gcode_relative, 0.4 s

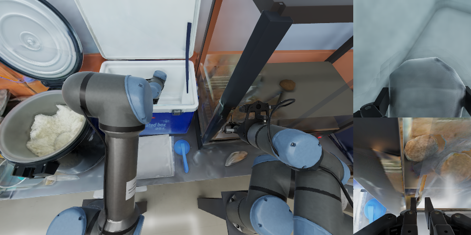R 319 -259 394, 58 2 -82, 4 -100 0, 13. L 544 155 65, -41 37 -83, 83 54 -17, 87. Camera 71 -1 942, 47 -5 -88, -5 -100 3

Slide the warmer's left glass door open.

T1 G91 G1 X3.1 Y-21.7 Z0.7 A0.0 B0.0 C0.0 S12.6
